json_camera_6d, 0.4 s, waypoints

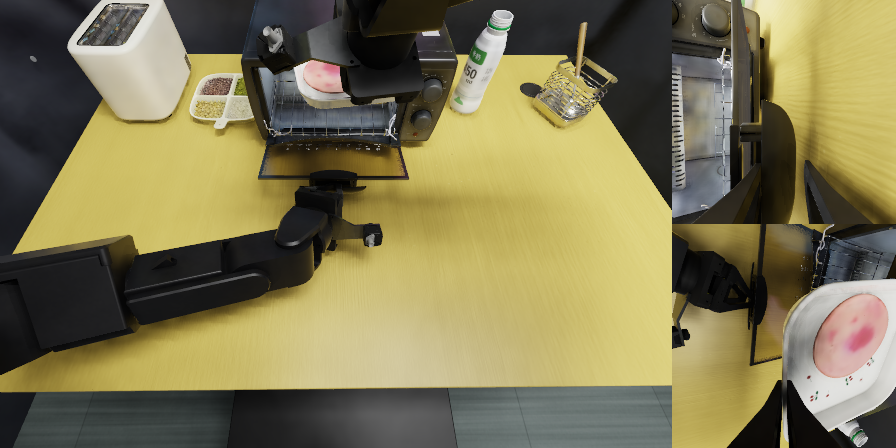R 32 -151 353, -7 12 99, -15 -98 11, 4. L -1 -52 532, 34 -56 75, -1 80 60, 31. Base. Camera 470, 1 -50 -87
{"right": {"position": [0.032, -0.151, 0.353], "rotation": [-0.985, 0.145, -0.089, -0.155, -0.982, 0.112], "gripper": 0.004}, "left": {"position": [-0.001, -0.052, 0.532], "rotation": [0.940, 0.210, -0.269, -0.007, 0.800, 0.600], "gripper": 0.031}, "base": [0.000, 0.000, 0.000]}

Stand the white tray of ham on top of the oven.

{"right": {"position": [0.029, -0.208, 0.374], "rotation": [-0.994, 0.087, -0.063, -0.093, -0.991, 0.096], "gripper": 0.000}, "left": {"position": [-0.001, -0.053, 0.532], "rotation": [0.940, 0.210, -0.269, -0.007, 0.800, 0.600], "gripper": 0.030}, "base": [0.000, 0.000, 0.000]}
